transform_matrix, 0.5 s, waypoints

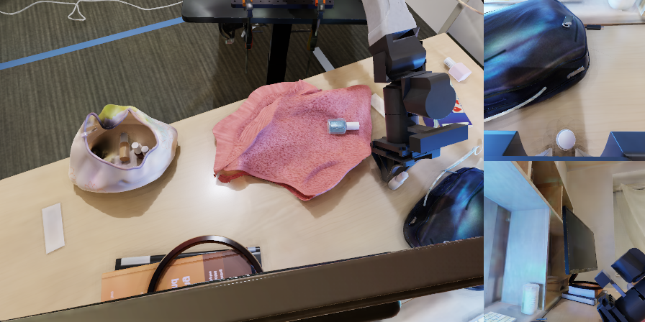R 612 192 13, 69 21 -69, 31 -95 1, 27. Camera 892 -129 622, -46 0 -89, 0 100 0
matrix: 0.658 0.307 0.688 0.612 0.220 -0.952 0.214 0.192 0.720 0.011 -0.694 0.013; gripper: 0.027

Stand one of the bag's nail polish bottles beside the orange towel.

matrix: 0.612 0.306 0.729 0.603 0.209 -0.952 0.224 0.169 0.763 0.016 -0.646 0.097
